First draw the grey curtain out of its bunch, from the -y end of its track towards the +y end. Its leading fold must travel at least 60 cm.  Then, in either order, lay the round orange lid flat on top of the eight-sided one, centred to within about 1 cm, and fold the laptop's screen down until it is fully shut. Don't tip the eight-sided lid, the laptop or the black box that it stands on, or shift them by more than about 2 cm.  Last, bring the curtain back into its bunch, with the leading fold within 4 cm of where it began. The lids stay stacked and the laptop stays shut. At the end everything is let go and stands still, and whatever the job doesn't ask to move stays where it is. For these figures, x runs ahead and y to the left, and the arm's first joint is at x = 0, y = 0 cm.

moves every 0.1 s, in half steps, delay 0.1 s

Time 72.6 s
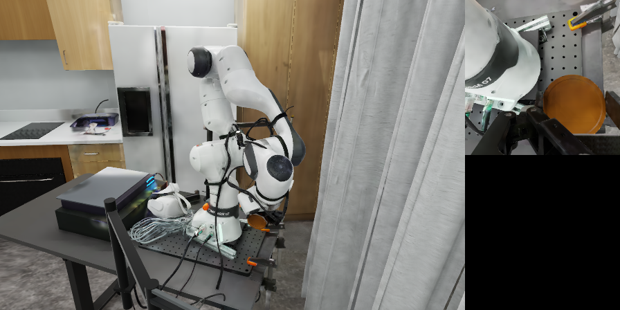C521 R525649472489582556592530474067e490519520

R560520585511452495490
R555522588514454496490
R552526590514456496490
R548528592514460496490
R543530596516460495490
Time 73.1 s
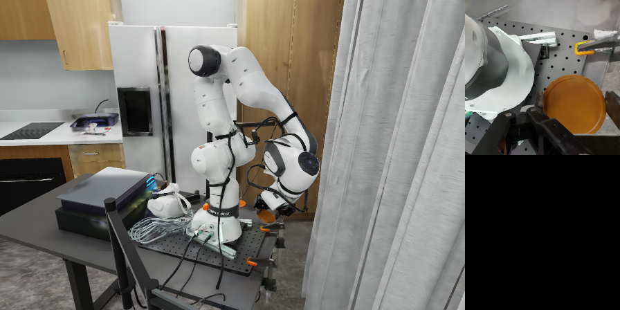C521 R534653487474581552595530501067e490519519

R540530598516462495490
R538530599515462493490
R535530601512462493490
R531530603512462493490
R529530602511462491490
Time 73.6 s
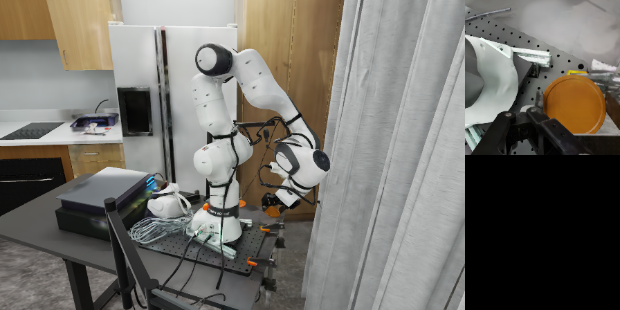C521 R540658503464581547593528523067e492518516

R525530604512462490490
R522530607511462488490
R520528608511462488490e532500494
R514528609511462488490
R509526612511462488490
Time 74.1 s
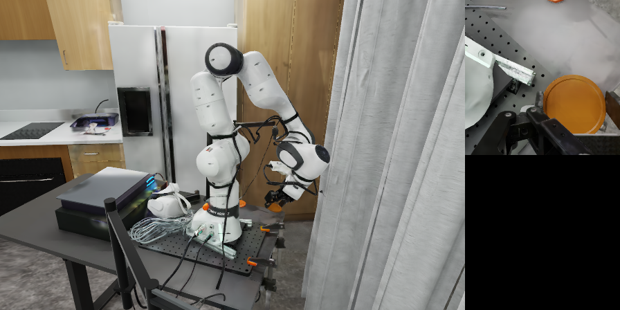C521 R544664519460583539587522544067e494518516

R507524613513462487490
R501524615513464487490
R495524616513464487490
R490526615514466489490
R480526614514468489490
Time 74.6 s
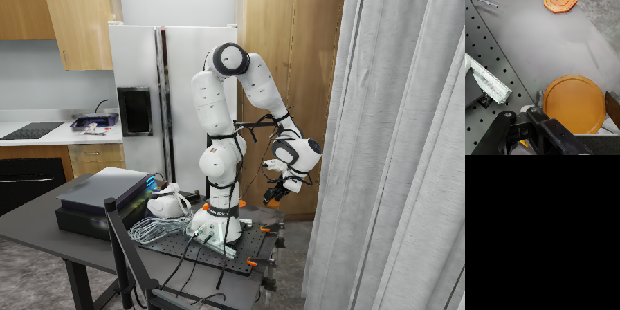C521 R543669536460586531577514562067e495518517

R470526613515470490490
R465526607515474493490
R471518586514480496490
R469518571513484499490
R471516563512488500490
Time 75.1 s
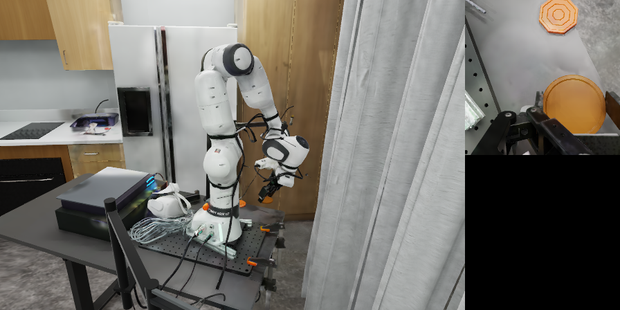C521 R538674550462589526567507574067e497518518

R471514559513490501490
R470514554511492503490
R471512549511492503490
R474510545511494503490
R476508541511494503490
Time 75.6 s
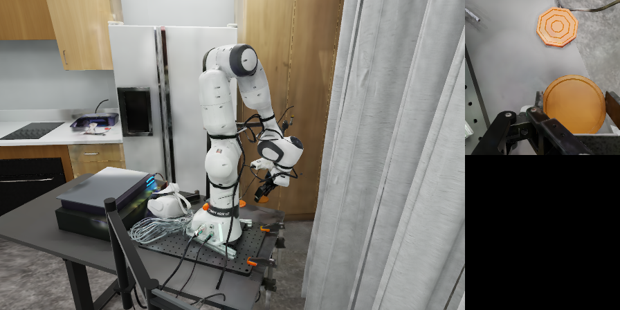C521 R535676556462589526564505576067e499518518

R477508538508494502490
R476508536508494502490
R476506536508494502490
R480504532508494502490
R484502527509496504490
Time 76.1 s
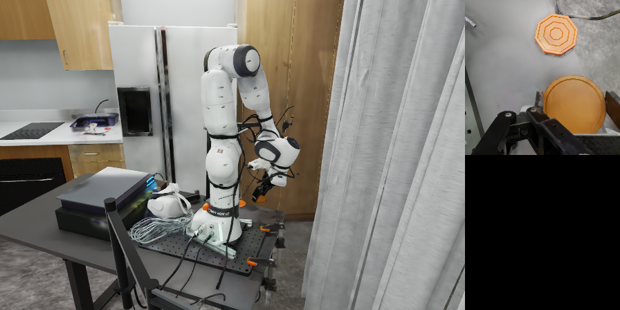C521 R532678558463589526563504577067e501519518

R487502525508496505490
R488502522508496505490
R488502522508496505490
R488500522508496505490
R490500522507498503490
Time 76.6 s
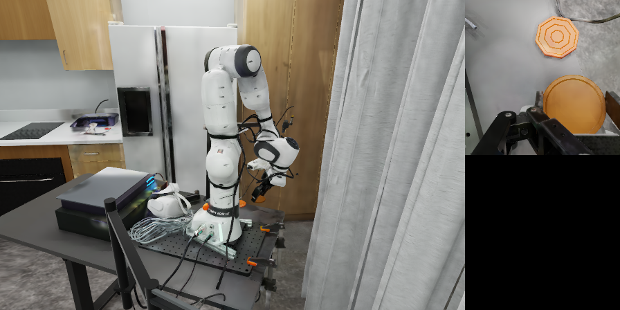C521 R531678559462589526562504578067e502519518

R496498519506498501490
R501498516
R504498510
R502498503
hold
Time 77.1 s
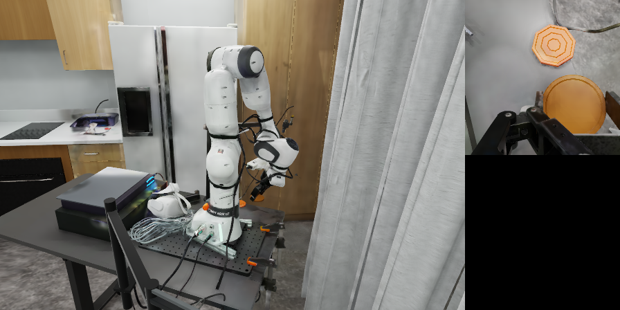C521 R530678562461587528561502579067e504519518

hold
hold
hold
hold
hold
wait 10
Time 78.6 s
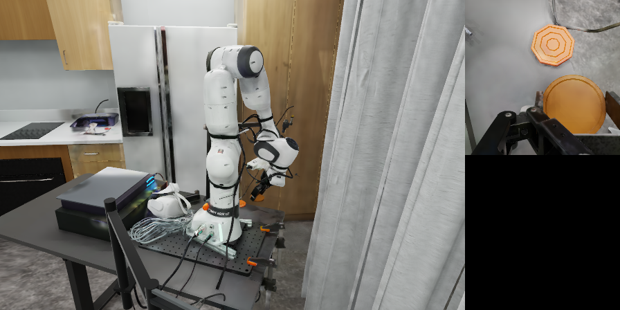C521 R530678562461588528561502579067e503519518

hold
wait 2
R474510514
R449522527
R436530533
R424536536
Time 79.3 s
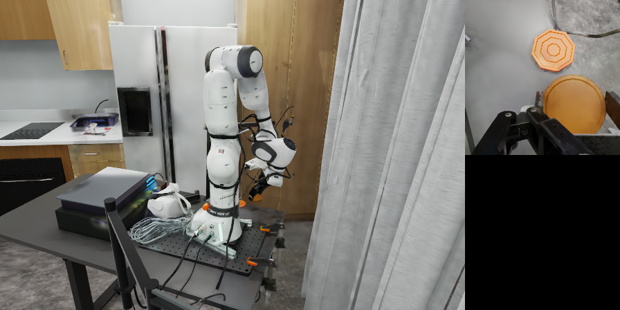C521 R527679563462588529562501578067e503519518

R426536537
R434534534
R444530531
R454528529
R465526531
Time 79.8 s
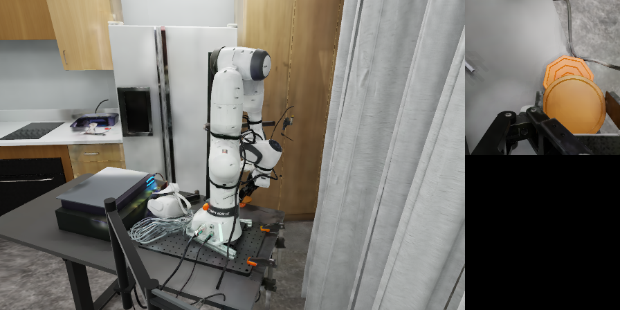C521 R515684567463589527561502579067e510520520

R472524531
R477520531
R482516528
R487516525
R493520523
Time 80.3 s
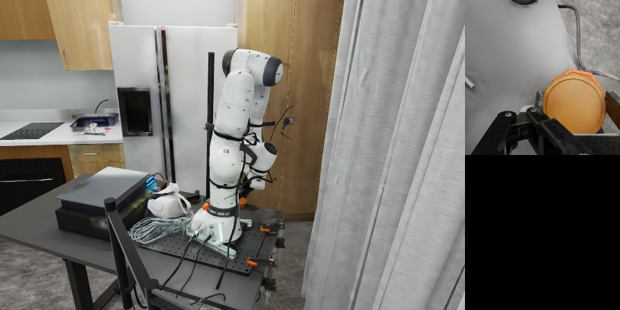C521 R510687569462589527561502579067e520523522

R495522522
R496524519
R497520518
R499516517
R501512516
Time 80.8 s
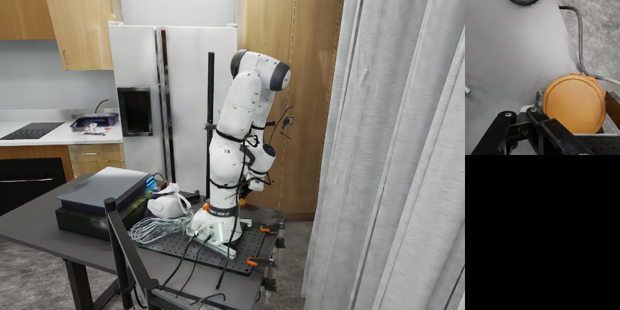C521 R509689570462588527561502579067e527526523

R502510515
R504508514
R503508512
R503506508
R499504503
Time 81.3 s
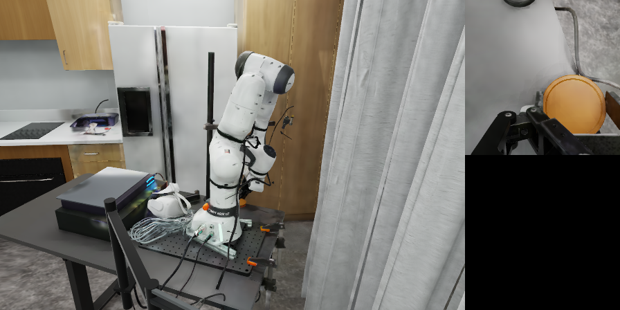C521 R509690572461588528561502579067e531528523

hold
hold
hold
hold
hold
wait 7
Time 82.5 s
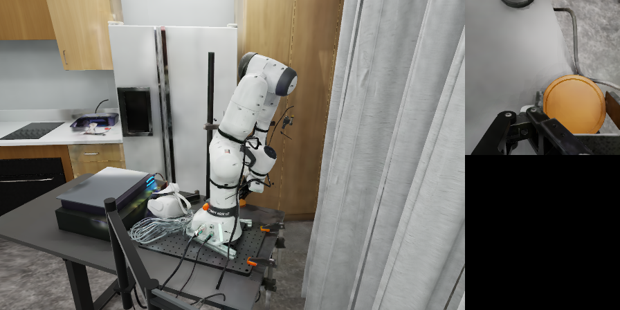C521 R509691572461587528562502579067e533529523

hold
hold
R496498498
R496500498
R496500498
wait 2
